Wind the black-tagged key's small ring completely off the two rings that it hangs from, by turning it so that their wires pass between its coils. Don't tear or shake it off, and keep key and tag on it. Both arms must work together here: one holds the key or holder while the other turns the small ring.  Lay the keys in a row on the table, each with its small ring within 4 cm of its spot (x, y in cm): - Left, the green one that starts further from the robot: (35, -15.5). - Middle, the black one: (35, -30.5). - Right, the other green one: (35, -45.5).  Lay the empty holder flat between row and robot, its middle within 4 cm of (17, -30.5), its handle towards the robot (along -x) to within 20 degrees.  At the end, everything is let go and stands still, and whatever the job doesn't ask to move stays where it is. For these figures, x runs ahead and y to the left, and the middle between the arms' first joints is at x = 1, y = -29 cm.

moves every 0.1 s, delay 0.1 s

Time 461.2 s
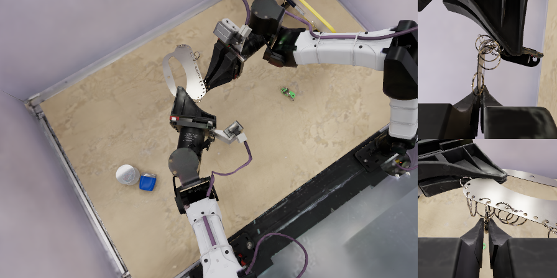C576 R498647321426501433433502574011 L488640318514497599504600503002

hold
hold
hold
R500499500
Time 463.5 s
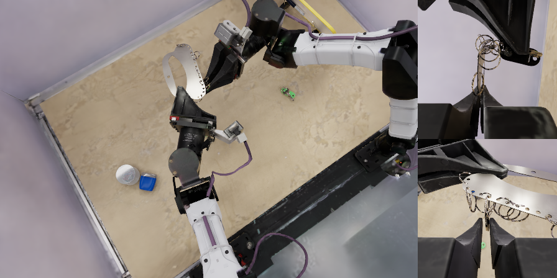C576 R498648321426500433433501574010 L488639318514496599504600503002

hold
hold
hold
hold
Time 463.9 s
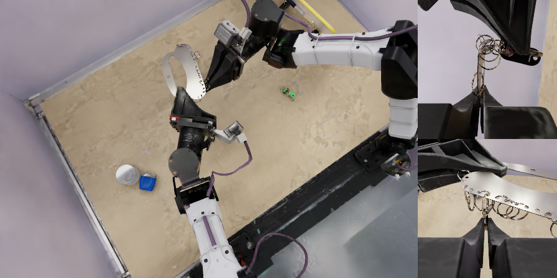C576 R498648321425500433433501575004 L488639318514496599504600503002

hold
hold
hold
hold
L500500501
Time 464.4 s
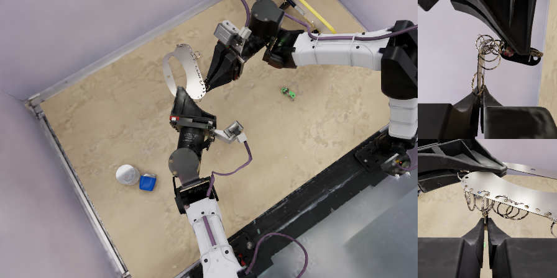C576 R498649321425501433433502575004 L488639318514496599504600503002

L500499501
L500498501
L499497501
L499497502
L499496502
L499495503
L499494503
L499493503
L499493503
L498493503
L498493503
L498493503
